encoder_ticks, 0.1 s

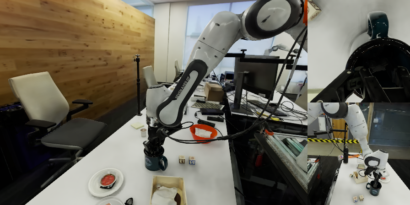R joints -3 48 -2 -105 2 154 26, 621 -52 74, 0 0 -100, 52 85 0, 33. Camera 474 556 564, 24 -91 -33, -97 -25 1
2017,2595,2026,851,2073,3795,2347,33

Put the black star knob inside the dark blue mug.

2016,2618,2027,881,2074,3789,2347,47
